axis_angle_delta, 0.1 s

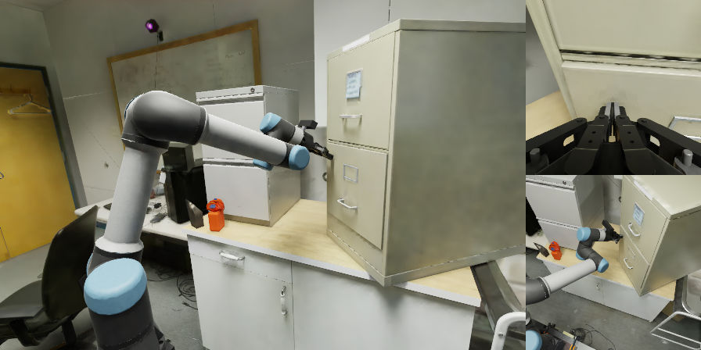R 749 -226 384, 68 -53 -51, -61 -79 1, 1. Camera -228 -553 563, 81 53 -23, 54 -84 -6

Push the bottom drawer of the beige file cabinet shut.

position: 0.5 -0.2 0.1; rotation: -0.18 -0.66 0.73 0.3; gripper: 0.0
